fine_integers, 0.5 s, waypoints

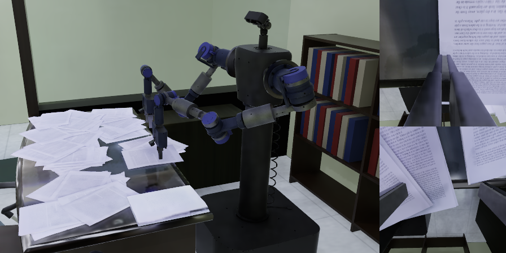R 418 -474 99, 1 0 -100, -3 -100 0, 90. L 455 -93 47, -1 -4 -100, -2 -100 4, 0. Camera 934 1678 881, -32 -88 -34, -94 34 0
41826,-47392,9887,-31409,460,-171,8954,45526,-9254,4732,31039,-385,-210,0

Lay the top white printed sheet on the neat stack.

41615,-47327,9788,-31411,460,-162,8954,46028,-9168,2857,31062,-387,-79,1900
